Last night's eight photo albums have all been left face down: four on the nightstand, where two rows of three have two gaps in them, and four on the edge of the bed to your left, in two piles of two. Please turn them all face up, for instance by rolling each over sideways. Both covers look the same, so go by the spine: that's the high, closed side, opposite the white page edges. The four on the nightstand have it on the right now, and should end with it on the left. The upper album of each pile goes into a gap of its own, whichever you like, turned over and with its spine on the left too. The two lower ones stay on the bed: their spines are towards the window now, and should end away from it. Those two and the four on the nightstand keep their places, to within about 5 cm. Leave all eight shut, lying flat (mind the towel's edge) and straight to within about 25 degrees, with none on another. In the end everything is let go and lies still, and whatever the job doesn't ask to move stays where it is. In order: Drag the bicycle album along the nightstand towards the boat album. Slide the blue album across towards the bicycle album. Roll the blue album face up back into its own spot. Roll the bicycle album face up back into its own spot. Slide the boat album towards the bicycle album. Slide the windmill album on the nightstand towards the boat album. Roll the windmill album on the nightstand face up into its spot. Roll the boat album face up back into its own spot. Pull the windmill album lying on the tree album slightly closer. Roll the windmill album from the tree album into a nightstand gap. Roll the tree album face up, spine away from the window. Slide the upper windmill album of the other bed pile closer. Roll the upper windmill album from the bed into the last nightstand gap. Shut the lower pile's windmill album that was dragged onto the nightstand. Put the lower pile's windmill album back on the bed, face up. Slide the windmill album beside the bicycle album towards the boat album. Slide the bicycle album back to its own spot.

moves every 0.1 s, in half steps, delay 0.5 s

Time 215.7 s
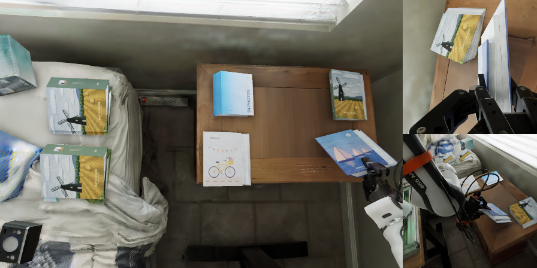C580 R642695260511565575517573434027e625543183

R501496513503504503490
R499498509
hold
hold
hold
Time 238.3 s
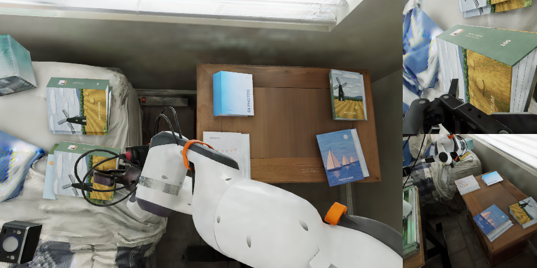C580 R444705253417551523555581518087e550578212

R503496497
R503496497
R503496497
R503496497
R503496497
R503496497
R502496499
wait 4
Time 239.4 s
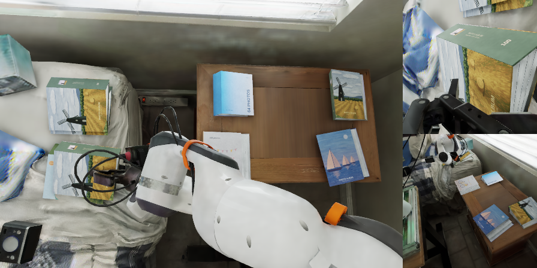C580 R445705252417551523555581519087e550578212

hold
R504496499497502499460
R506490498493506499460
R507476497493506499460
R509462496496504500460
R502438495498502501460
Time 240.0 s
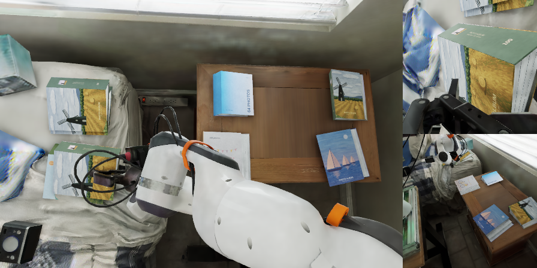C580 R445704252417551522555581519087e550577211

R494418496500502500460
R477398496500502500460
R462386496499502498460
R501390523490514508460
R544402551483526516461
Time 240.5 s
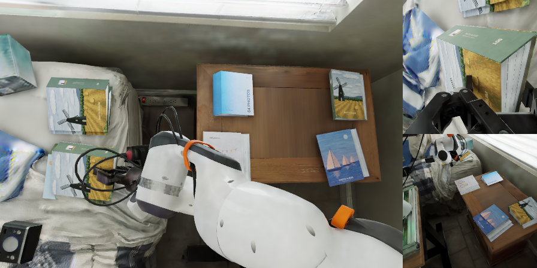C580 R446701252418552522556582516051e551574210

R603420586493526516466
R641432610510520513468
R654436615536502505468
R651438610558486494468
R649444598584468477490
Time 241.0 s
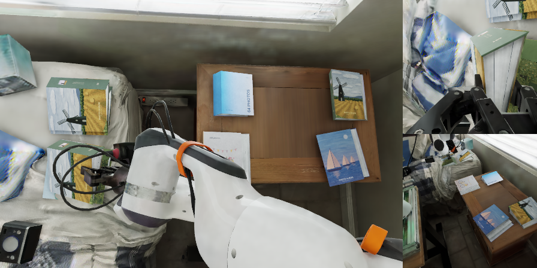C580 R442682253417551523554583512033e556564207

R644446591600456464490
R640452582611446454490
R638456576615440448490
R638466572617436443490
R640474569617436438490
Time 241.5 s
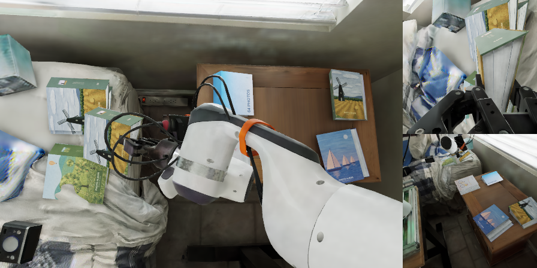C580 R473676275420549535558577527033e569555206

R647484566613438433490
R651492565610442430490
R654500563599450430490
R654506563590456430490
R656516561577468433490
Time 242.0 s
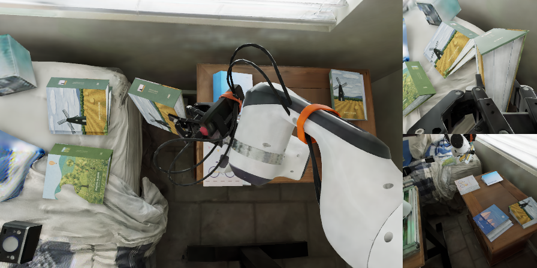C580 R505673291426553542556515581032e575548202

R657522560567480437490
R659532559552494442490
R661544558541506445490
R662560556526518453490
R663574558517528457490
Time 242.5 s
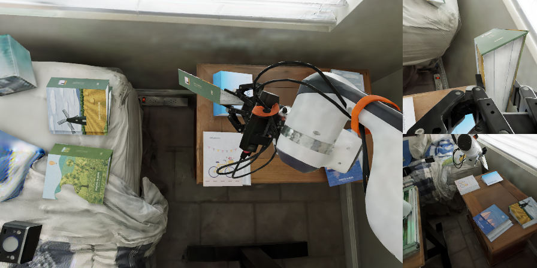C580 R539676303439559553520446582032e580547201

R651582556507532465490
R643590555502536471490
R615588551497532477490
R596582546497528482490
R555560541499516486490
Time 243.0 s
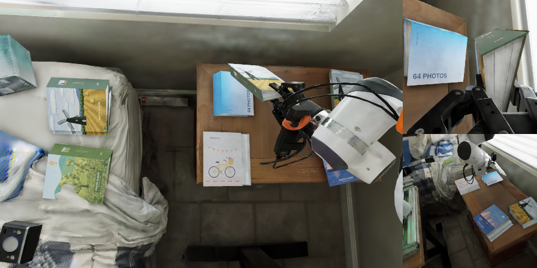C580 R573682309462561569504426568032e583550204

R523538536502506488490
R504520533503500490490
R497512529503500490490
R498510527503500492490
R497510525503500492490
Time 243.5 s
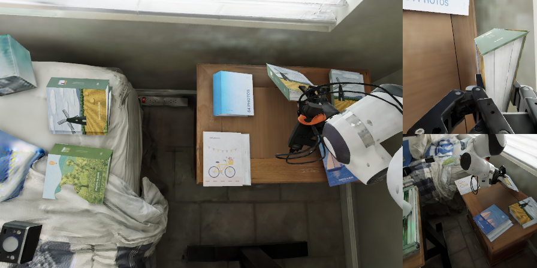C580 R597695312484567573512428568032e583557211

R498510522503498492490
R500510515502498495490
R503506507
R503502503
R506500498
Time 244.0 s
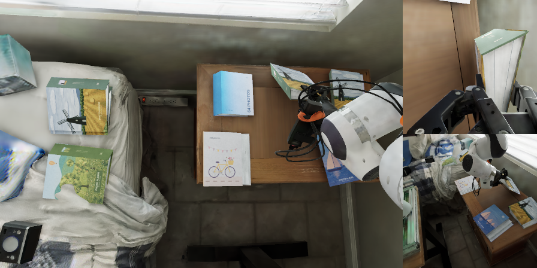C580 R597697314486567573511427568032e582560213

R503500497
R500498496
R500498496
hold
R500492506500500500532
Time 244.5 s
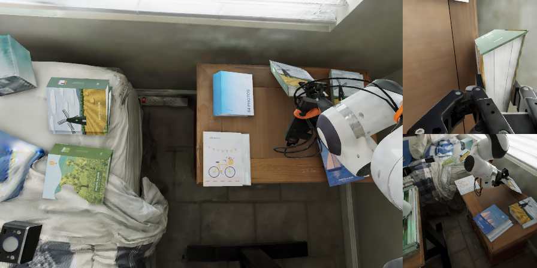C580 R597698317487566574508426567032e582563214

R501484514500500500532
R501496504500500500532
R503508490500500500525
R503536469498500501516
R503558454498500501506
R500576446
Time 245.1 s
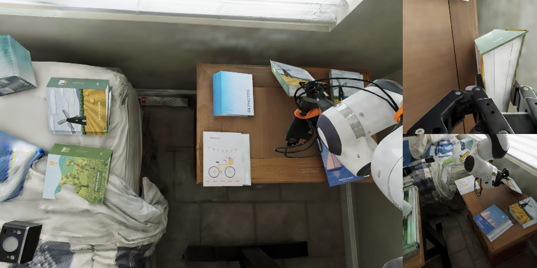C580 R597698317487566574508426567040e582563214

R497586449
R494578459
R494568470505496502500
R494544474505496502500
R494524474505496502500
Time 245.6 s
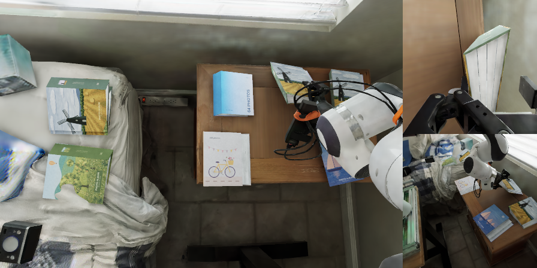C580 R599703313489568573509428568065e581565215

R494504468
R493490462e484478487
R493464455e484456476
R491440450
R488440460
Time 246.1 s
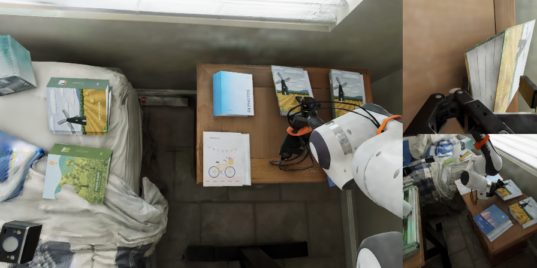C580 R599717306489568573509428569064e581570218

R486448469504498505500
R485462478504498505500
R486476482504496505500
R488484486503496503500
R487486488503496503500
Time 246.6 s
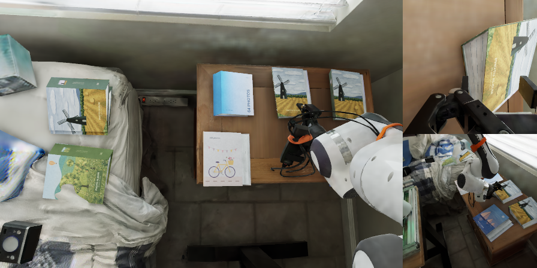C580 R601715301489568573508428569064e579569217

R489486489
R491488493
R494490496
R497494499
hold
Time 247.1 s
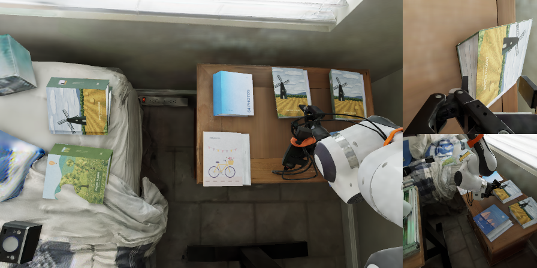C580 R600712299488567573509427568064e579565215

hold
R501504502
R501504502
R501504502
R455502494495480504520
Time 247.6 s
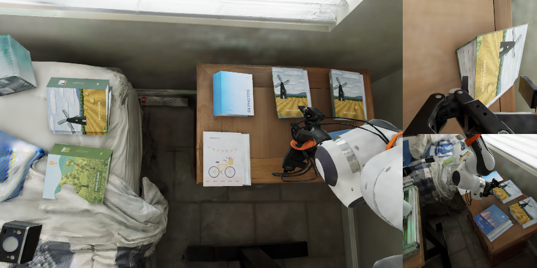C580 R599710298487566574509427567064e579563214

R411498488490458508520
R360492478484446519518
R329484471477444529509
R318478465470456538500
R317474461463468543500
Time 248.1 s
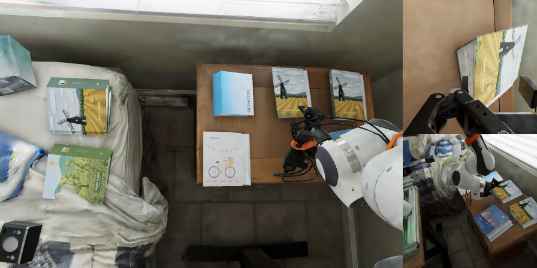C580 R598710298485567573506427568066e579562214

R322478459451488545500
R324482458441502547500
R326488457431518547500
R326492457422530546500
R326498457416540542500
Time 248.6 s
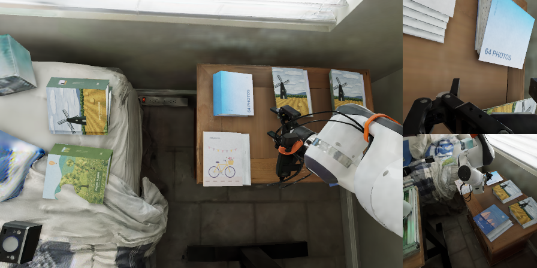C580 R568709292451571551490437577084e578560212

R325502456412546537500
R325510456410550534500
R324518454409554530500
R324528454407556526500
R327534455408558524500e459558523
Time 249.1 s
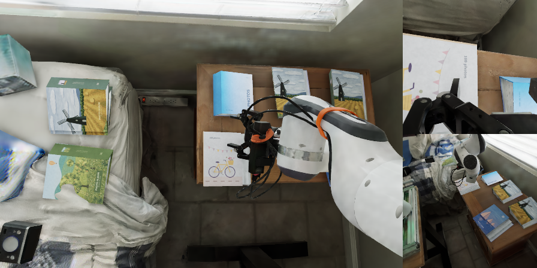C580 R534705281432569525509475596084e574559210

R327536455411560520500e458562523
R328536457412562518500
R328536459415564514500
R328534459417566514500
R336534460423566511500
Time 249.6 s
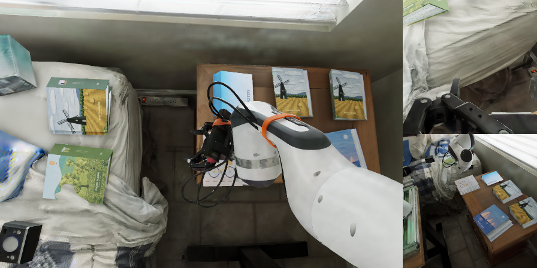C580 R500704267423564508536533587084e566562210

R344534461426564510500
R370532470435556509500
R390532479443550508500
R431528500461538505500
R463526515477528501500
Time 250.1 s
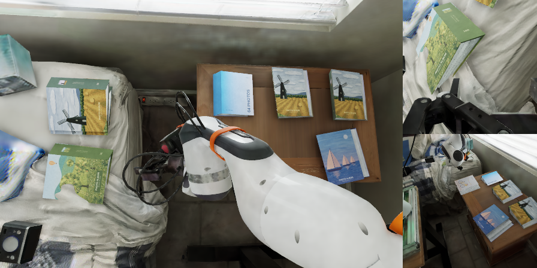C580 R468706254418557502552573544084e558569211

R486524525487520499500
R495520526490516497500
R494516524492514497500
R496516521492514497500
R493514516495510498500
